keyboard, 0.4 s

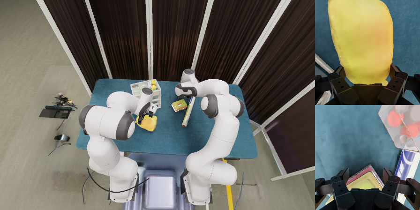R 232 1194 838, 0 100 0, 99 0 -17, 65. L -110 1141 602, -17 98 -8, -29 -12 -95, 77. Camera 1241, 1 84 54, 100 -1 0

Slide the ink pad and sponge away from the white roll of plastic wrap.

L> a24 s14 q4 x40
